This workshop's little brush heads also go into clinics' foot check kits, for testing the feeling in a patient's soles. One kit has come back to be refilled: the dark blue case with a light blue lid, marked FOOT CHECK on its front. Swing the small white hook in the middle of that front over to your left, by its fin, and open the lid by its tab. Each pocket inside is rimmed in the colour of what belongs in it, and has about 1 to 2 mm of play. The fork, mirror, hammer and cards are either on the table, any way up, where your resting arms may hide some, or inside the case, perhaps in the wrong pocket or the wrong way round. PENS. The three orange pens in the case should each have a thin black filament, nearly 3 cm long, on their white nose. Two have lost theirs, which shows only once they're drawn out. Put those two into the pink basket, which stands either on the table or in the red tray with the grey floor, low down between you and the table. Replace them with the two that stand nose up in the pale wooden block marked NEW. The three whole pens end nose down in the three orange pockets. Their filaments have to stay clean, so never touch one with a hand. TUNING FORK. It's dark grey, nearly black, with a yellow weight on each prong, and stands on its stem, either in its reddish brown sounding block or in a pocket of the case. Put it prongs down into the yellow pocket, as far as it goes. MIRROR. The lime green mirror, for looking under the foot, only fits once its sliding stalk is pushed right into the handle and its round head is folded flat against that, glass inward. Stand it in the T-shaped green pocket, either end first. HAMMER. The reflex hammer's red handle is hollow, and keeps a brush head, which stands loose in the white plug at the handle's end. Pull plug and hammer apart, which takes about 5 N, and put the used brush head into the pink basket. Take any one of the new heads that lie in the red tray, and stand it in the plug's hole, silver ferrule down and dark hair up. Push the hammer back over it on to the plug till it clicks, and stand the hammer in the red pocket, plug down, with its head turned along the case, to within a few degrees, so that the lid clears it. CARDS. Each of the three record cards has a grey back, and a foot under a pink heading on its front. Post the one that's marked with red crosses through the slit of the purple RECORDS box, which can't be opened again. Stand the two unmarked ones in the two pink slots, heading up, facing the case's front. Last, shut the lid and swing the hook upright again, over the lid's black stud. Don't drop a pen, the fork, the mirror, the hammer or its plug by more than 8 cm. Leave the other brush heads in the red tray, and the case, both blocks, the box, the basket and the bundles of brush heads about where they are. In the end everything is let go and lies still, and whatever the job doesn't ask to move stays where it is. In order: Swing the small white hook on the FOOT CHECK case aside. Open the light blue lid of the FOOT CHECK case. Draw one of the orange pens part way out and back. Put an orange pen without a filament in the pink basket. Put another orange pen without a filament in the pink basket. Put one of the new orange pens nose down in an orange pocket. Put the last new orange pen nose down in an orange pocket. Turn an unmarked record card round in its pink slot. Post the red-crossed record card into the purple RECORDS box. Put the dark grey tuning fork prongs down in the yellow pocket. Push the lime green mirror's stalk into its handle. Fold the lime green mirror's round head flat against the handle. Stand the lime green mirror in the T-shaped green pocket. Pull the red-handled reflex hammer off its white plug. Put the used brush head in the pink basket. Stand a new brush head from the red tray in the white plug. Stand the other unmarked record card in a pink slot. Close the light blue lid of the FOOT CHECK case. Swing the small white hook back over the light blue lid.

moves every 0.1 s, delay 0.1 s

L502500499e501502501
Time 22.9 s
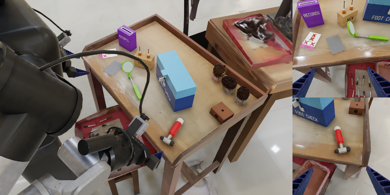C551 R503689356555560558573499432104e421622272 L436687444571558540550498413104e334626383

L510501496498501499500e503506505
L520503490495502497500e506512511
L529504485493503496500e509518517
L536505481492505496500e513522522
L543504477491507496500e518526527
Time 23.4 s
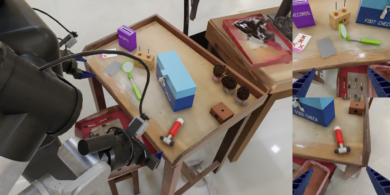C551 R503689356555560558573499432104e421622272 L447688438576558531546488412104e338632390

L547503473490507497500e522527531
L549501469491508498500e527527535
L549500467492510499500e531526537
L547500467493510500500e536523540
L544499470495509502500e540520542
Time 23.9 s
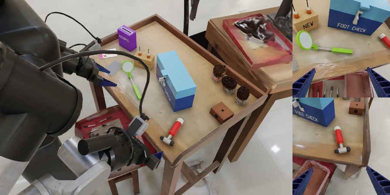C551 R503689356555560558573499432104e421622272 L471689423580559510533471410104e352644407

L540499473498509504500e544515542
L536498477501508504500e546510541
L532499484503507505500e547504540
L528499491506505505500e548499539
L526497499508503505500e547494536
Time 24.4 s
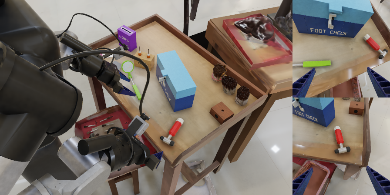C551 R503689356555560558573499432104e421622272 L489689413576565502525474407104e374648427

L523496505509502504500e545490532
L521494513510499503500e542487529
L518493517511498503500e538485525
L517490518511498502500e534484520
L515489519510497500500e528484517
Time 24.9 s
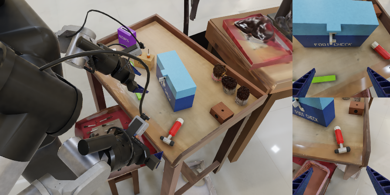C551 R503689356555560558573499432104e421622272 L499685419571569515528491404104e393643441

L512490517508497499500e522486513
L508493514507498500500e516489509
L505495509504498500500e510494505
L502498504e504497502
hold
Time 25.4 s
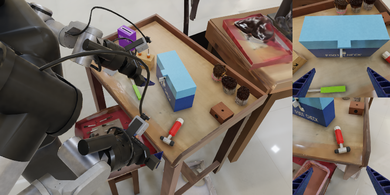C551 R503689356555560558573499432104e421622272 L503682424571566523532499405104e402638446

hold
hold
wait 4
L505504502500500500460
L509509503500500500460
L511511502500501500460
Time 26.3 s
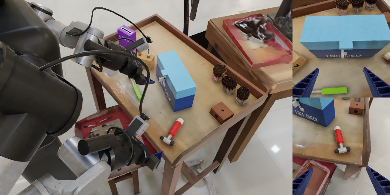C551 R503689356555560558573499432104e421622272 L505684426571566524532500405071e403638446

L511511501500501500460
L512511501500500500461
L512511501500500500477
L511511502500500500493
L511511502
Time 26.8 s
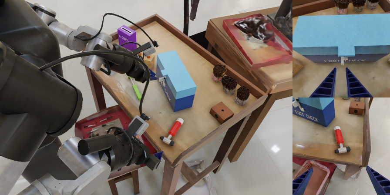C551 R503689356555560558573499432104e421622272 L510689428571566524532501405020e405638444

L512511502
L513511502
L508509504495500498493
L504507506490500497493
L499508512487500497500
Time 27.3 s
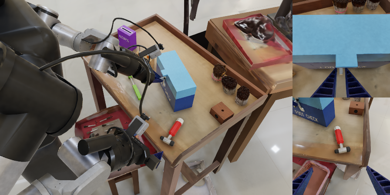C551 R503689356555560558573499432104e421622272 L515694429573566519531493405014e406638444

L498508511485500496500
L496510511486499495505
L496511509487499496505
L497508506492499498500
L498503505
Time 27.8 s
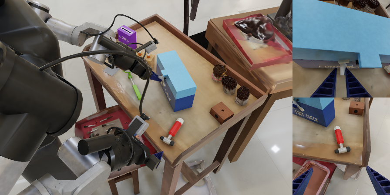C551 R503689356555560558573499432104e421622272 L514698432578563504529469409019e399637448

L499501503
L499501503
L499501503
L499501503
L499501503
L499501502
L499500502
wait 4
L493494501
L486488500
L482478487508500499530
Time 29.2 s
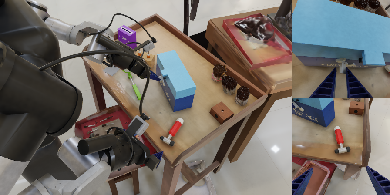C551 R503689356555560558573499432104e421622272 L510697435577563506531470410020e397638448

L483469469514500496530
L497464464516501495518
L509465473518501496500
L516471484513501497500
L515482489507501498500
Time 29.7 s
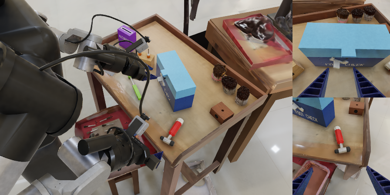C551 R503689356555560558573499432104e421622272 L509682427579555525532497405049e397642443

L509491495504501499500
L504497493
L501498493
L501498493
L502498492
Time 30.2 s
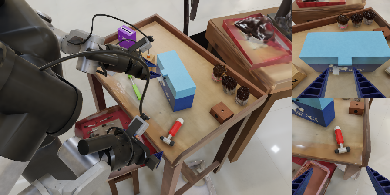C551 R503689356555560558573499432104e421622272 L511680427579554528533501405049e401642441

L502498492
L502498494
L501499497
L501499498
hold
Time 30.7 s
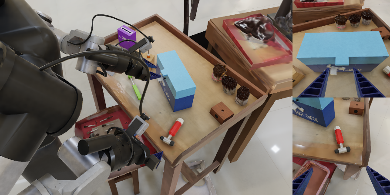C551 R503689356555560558573499432104e421622272 L511680426580554527531501405049e401642441

hold
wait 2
L506504501
L511508503
L512510506
L511509506
